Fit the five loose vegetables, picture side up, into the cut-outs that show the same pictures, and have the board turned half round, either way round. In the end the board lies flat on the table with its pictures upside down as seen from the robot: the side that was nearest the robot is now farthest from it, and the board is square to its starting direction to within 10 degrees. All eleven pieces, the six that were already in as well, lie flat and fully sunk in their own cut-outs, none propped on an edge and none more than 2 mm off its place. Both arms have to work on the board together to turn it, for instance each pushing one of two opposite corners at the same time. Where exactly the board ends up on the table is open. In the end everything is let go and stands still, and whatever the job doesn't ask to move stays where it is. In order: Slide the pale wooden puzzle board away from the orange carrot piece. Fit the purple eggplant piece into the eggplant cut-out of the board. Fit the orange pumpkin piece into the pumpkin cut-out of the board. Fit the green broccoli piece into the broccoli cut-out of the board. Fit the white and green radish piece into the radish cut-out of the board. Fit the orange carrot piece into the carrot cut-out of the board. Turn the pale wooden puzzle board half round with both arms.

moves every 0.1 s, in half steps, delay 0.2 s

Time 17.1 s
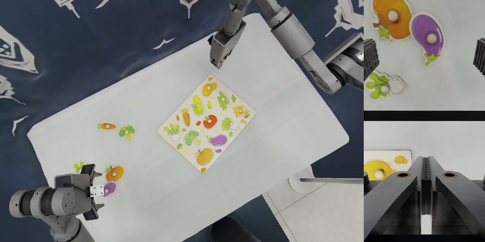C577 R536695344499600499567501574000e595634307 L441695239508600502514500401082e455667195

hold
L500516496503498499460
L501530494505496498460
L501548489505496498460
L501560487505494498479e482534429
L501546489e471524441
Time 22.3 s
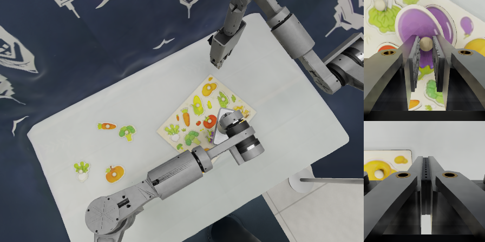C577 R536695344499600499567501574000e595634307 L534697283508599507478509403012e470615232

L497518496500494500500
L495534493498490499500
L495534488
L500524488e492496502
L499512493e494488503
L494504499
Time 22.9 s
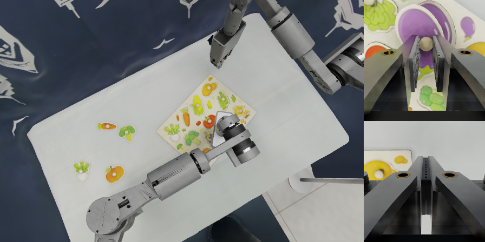C577 R536695344499600499567501574000e595634307 L534703281508599507482508402012e470618231

hold
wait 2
L501504498500500500509
L501510494
L501508489
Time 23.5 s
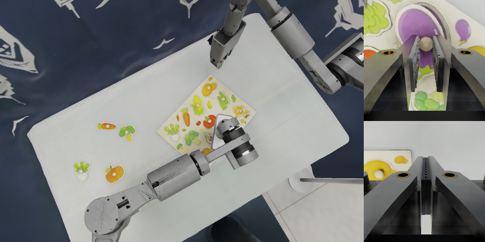C577 R536695344499600499567501574000e595634307 L534704280508599507482508402012e469617232

L501504489e491486504
L501502494e494480506
L496500500
L497502501
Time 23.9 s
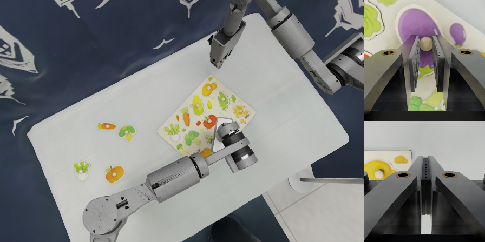C577 R536695344499600499567501574000e595634307 L534706278508599507482508402012e468616232

hold
hold
Le498488504
Le498488504
hold
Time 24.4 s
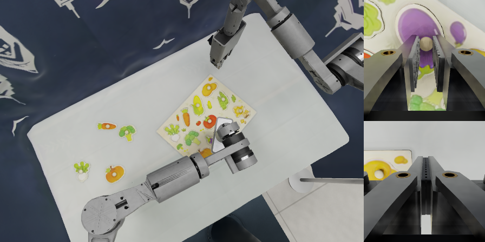C577 R536695344499600499567501574000e595634307 L534706278508599507482508402012e468615232

hold
hold
hold
L500500500500500500520
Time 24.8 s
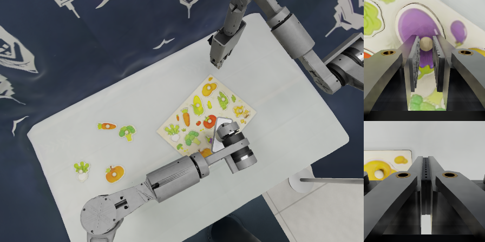C577 R536695344499600499567501574000e595634307 L534706279508599507482508402012e468614232

L501498498500500500520
L501486498500500500515
L500472500
L499458502e495458509
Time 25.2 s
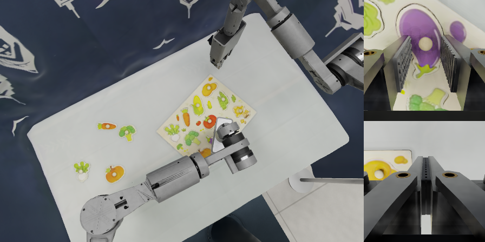C577 R536695344499600499567501574000e595634307 L534705278508599507482508402028e468613233

L501450503e494450511
L497460505
L499476502
L500488500
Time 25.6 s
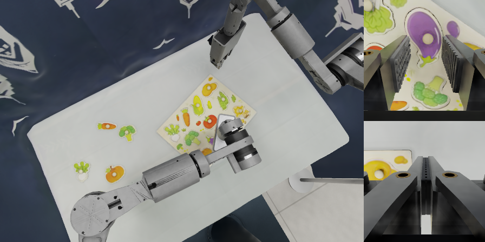C577 R536695344499600499567501574000e595634307 L534697279508599507482508402030e467606234

L502496501
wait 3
L499498497e498502499
L498496495e494512499
L499494490e489526496
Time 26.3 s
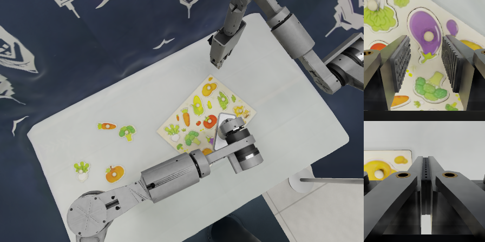C577 R536695344499600499567501574000e595634307 L534695278507599507482508402030e466605234

L496490486499498497500e483538493
L491484488500494496500e479548488
L481478494503490495500e476560485
L470474501505484496500e475568479
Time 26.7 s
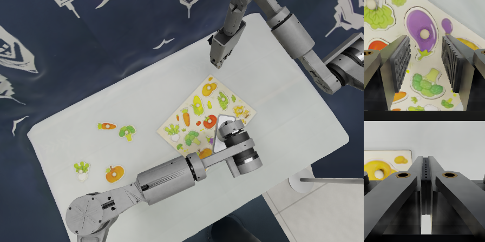C577 R536695344499600499567501574000e595634307 L533692277508599508483509402030e464611233

L456468510506478494500e476574473
L436470513505470491500e474578468
L410474514505460491500e474582460
L384482512504452493500e475584454
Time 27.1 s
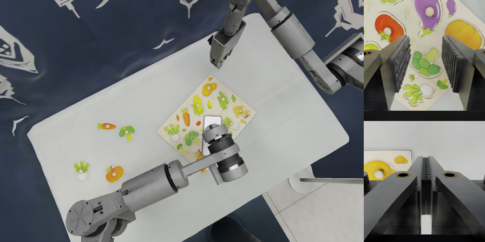C577 R536695344499600499567501574000e595634307 L523686278509599513498513401030e459625228

L365494501500446496500e480582450
L350506486496440495500e483578447
L341518465493434496500e485574444
L344530444490434497500e489570441
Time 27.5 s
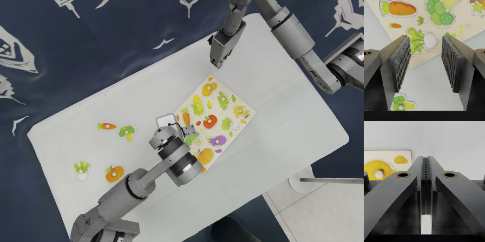C577 R536695344499600499567501574000e595634307 L496682280506598518535515407030e454642219

L353538423486436497500e492564441
L370542412484440496500e493554446
L393540409482446495500e497544452
L417534415483456498500e499534461
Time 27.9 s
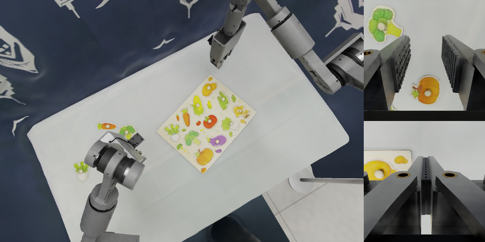C577 R536695344499600499567501574000e595634307 L463688267500599511574508434030e452656207

L441526433487466499500e499524470
L469514460494480499500e501514482
L488506484498494499500e500506491
L497502496
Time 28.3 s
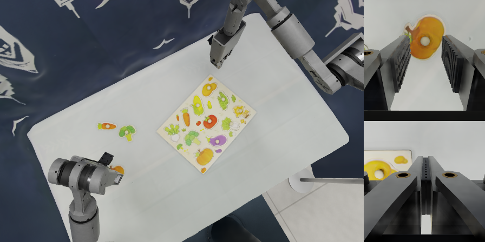C577 R536695344499600499567501574000e595634307 L447695251499600501591501458030e451662200

hold
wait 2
L498516499
L498530499500496500500
L497548496
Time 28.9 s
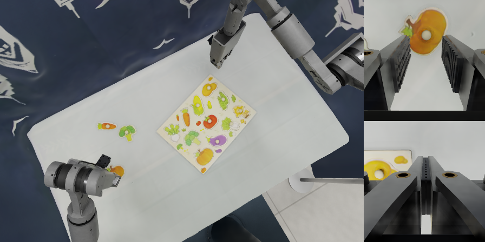C577 R536695344499600499567501574000e595634307 L447695250500600501592500460030e451663198

L499562497499496502500e474518460
L498546495e465510469
L493526492
L499512497
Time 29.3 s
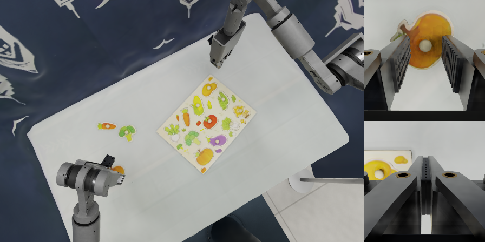C577 R536695344499600499567501574000e595634307 L447706250500600500593500462030e449667193

hold
hold
hold
L498498499500500500495
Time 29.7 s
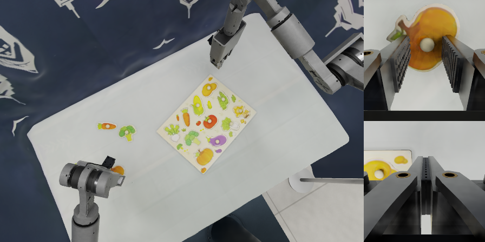C577 R536695344499600499567501574000e595634307 L446708250499600500593501462030e447667191

L499496502500500500495
L499498502500500500493
L500500500500500500493e486498497
L500500500500500500493e486498497
L496498498500500500493
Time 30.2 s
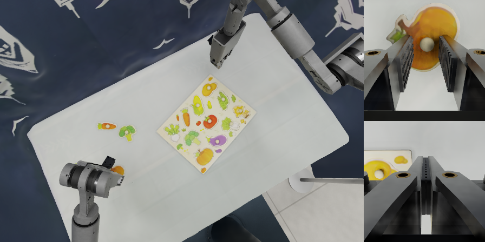C577 R536695344499600499567501574000e595634307 L446708250499600500593501462023e447667191

L498498499500500500493
L500500500500500500493
L500480500500500500495
L500460500500500500495
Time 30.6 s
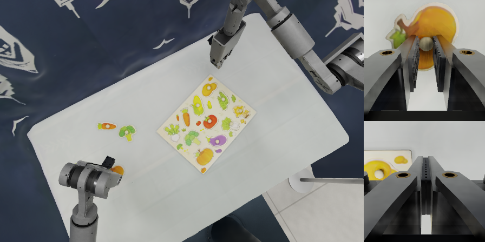C577 R536695344499600499567501574000e595634307 L446708250499600500593501462012e446667191

L500454504502500501495
L501456503502500501507e474478518
L501474503e475484509
L497494501
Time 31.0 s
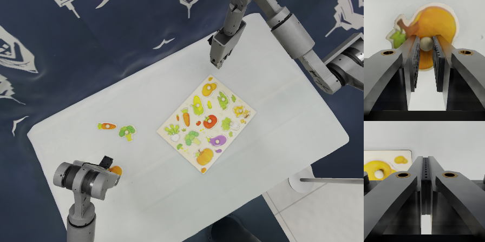C577 R536695344499600499567501574000e595634307 L446701249499600500593501463012e445665194

hold
hold
L505496507e498496504
L527490526505502498500e499488513
L554482550510506499500e502480526
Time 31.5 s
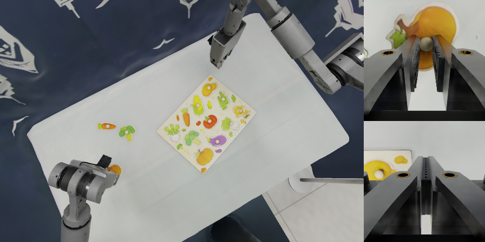C577 R536695344499600499567501574000e595634307 L446698250499600500593501462012e442662196

L582476566512508500500e506468540
L607470575514508499500e507458550
L627470572514508496500e510450556
L640472561511508497500e515442561
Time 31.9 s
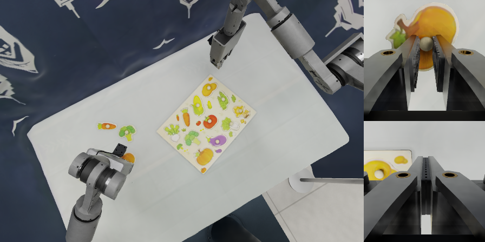C577 R536695344499600499567501574000e595634307 L461694261501600508591503459012e443657202

L645480543506506497500e518436562
L642488528504502497500e521430562
L632498513501498498500e524426556
L615508499496492498500e524426552
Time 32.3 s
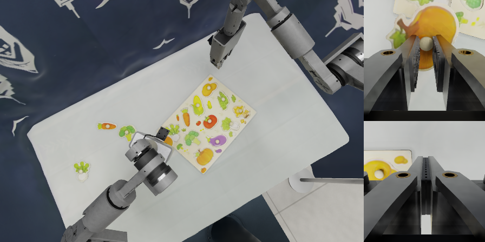C577 R536695344499600499567501574000e595634307 L492690273505599514590502456012e447645214

L594516490495488502500e527426547
L573522488494484503500e528430540
L552524488495482502500e524438531
L534522492496482503500e522444526
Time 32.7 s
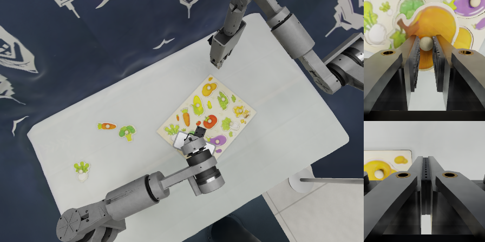C577 R536695344499600499567501574000e595634307 L516693272506599512593498464012e452630225

L522518494497482505500e522454519
L511514497497486505500e517466514
L504508500499492502500e508480507
Le501492503
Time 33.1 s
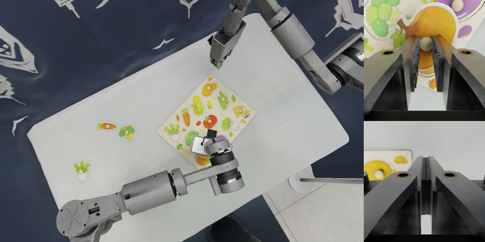C577 R536695344499600499567501574000e595634307 L524697270503600509597499477012e456620230

hold
hold
hold
hold
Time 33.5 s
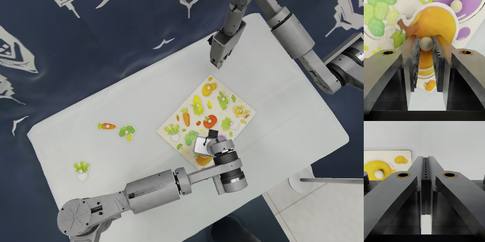C577 R536695344499600499567501574000e595634307 L524698270502600509598500480012e457618231

L498508492
L494514485
L494522483
L494530481
L497524485e493494501
L498514492e497484505
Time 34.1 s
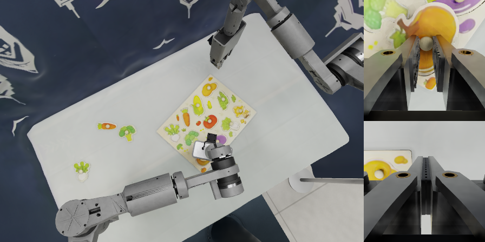C577 R536695344499600499567501574000e595634307 L523701268502600509598500480012e456619230

L494504499
L498500499
hold
hold
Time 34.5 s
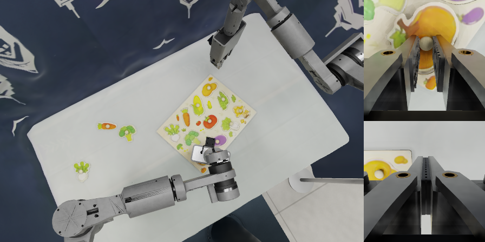C577 R536695344499600499567501574000e595634307 L523704266502600509598500480012e455619230

hold
L500506496499500502509
L500514491
L500510491
L499504490
L499502493
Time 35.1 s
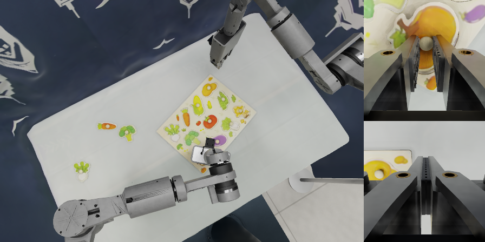C577 R536695344499600499567501574000e595634307 L523705265501600509598501480012e455619230

L499502497e495484504
L498504499e495482504
L497504501
hold
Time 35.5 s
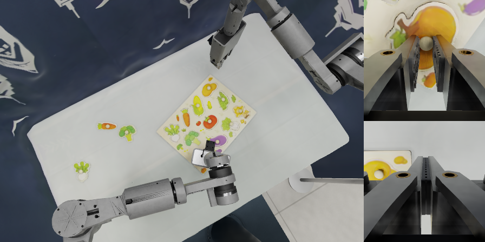C577 R536695344499600499567501574000e595634307 L523706264501600508598500480012e454618230

hold
hold
hold
L500500500500500500520
L500498500500500500520
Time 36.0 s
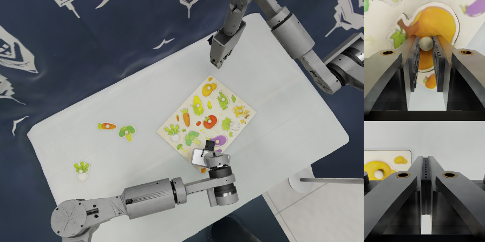C577 R536695344499600499567501574000e595634307 L523706264501600509598501480012e454617230

L500484500500500500515
L500472500
L501458503
L501450503e494456511
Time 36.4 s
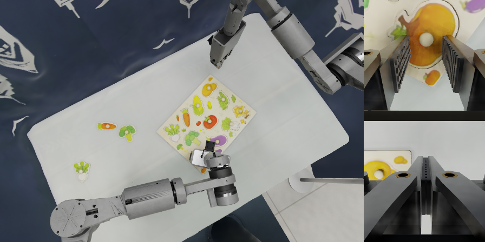C577 R536695344499600499567501574000e595634307 L523705263501600508598501480030e454616231

L501462503e495460509
L498476504
L499488502
L499496502
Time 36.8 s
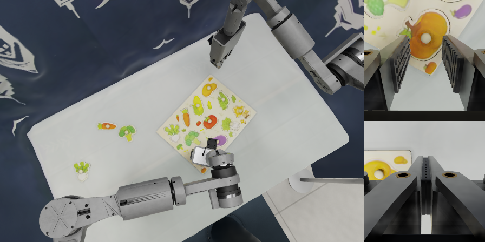C577 R536695344499600499567501574000e595634307 L523696264501600509598501480030e454609232

hold
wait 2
L491496513500498500500e494502499
L462488548503494499500e481510494
L420480584502488501500e465518490
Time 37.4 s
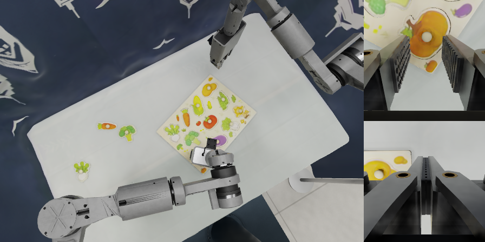C577 R536695344499600499567501574000e595634307 L522696264501600508598501480030e453609232

L373480599496482503500e456522485
L336486590493478501500e447526480
L311498565488474500500e443530475
L308512529482476499500e447530476
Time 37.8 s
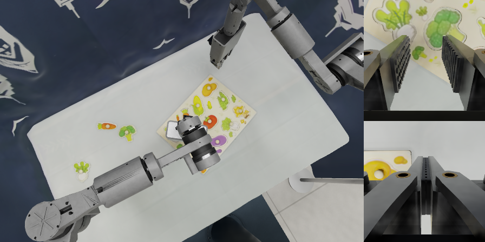C577 R536695344499600499567501574000e595634307 L501691282499600508599502489030e446612230

L327520499480480498500e456526476
L366520483483484498500e465520481
L421514482488490498500e479512488
L473506492496496498500e491504495
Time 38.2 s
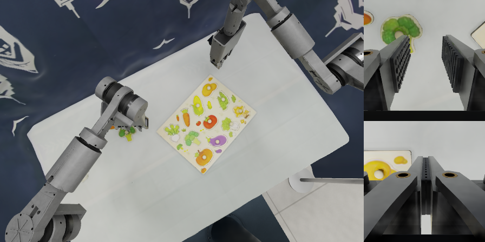C577 R536695344499600499567501574000e595634307 L462694287498600495600502504030e436618225

L496502498
hold
hold
hold
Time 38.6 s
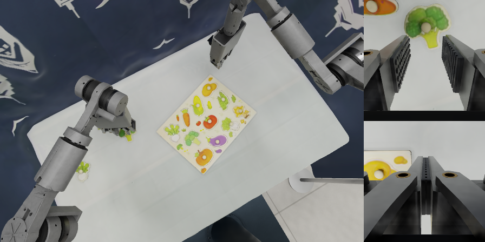C577 R536695344499600499567501574000e595634307 L455695285499600492600502506030e433620223

L501514503498504499500
L503530504498506499500
L504548502500508500500
L499560502500508500500
L500546500
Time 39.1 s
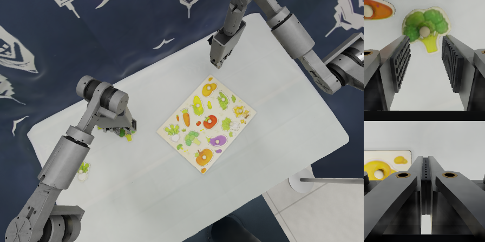C577 R536695344499600499567501574000e595634307 L456699286500600492600500503030e435621224

L501526498
L501512498
hold
hold
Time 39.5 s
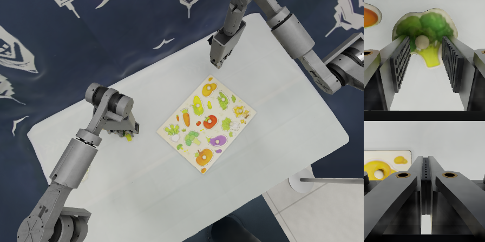C577 R536695344499600499567501574000e595634307 L456707285500600491600500501030e437625223

hold
L494500499500500500495
L492500498500500500495
L495500497500500500495
L498500499500500500493
L500500500500500500495
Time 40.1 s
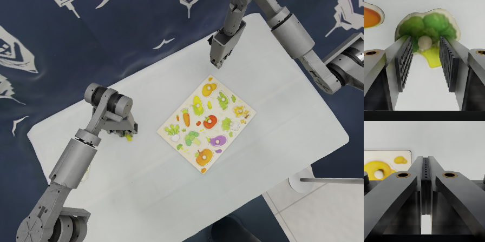C577 R536695344499600499567501574000e595634307 L455708285500600491600500501025e437625223

L500500500500500500493
L500500500500500500493
L500500500500500500495
L500484500500500500494
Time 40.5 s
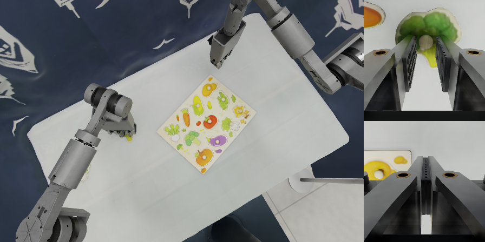C577 R536695344499600499567501574000e595634307 L455708285500600491600500501016e436625223

L500470500500500500495
L522460501501494498495
L547454501501486498495
L581472501504478497507
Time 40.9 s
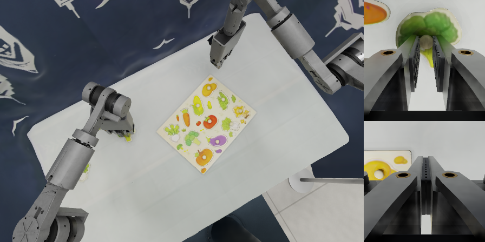C577 R536695344499600499567501574000e595634307 L455704285499600491600501502012e436624223

L609492501504472497500
L617498498504472497500
L617500498505472496500
L616500497505472496500
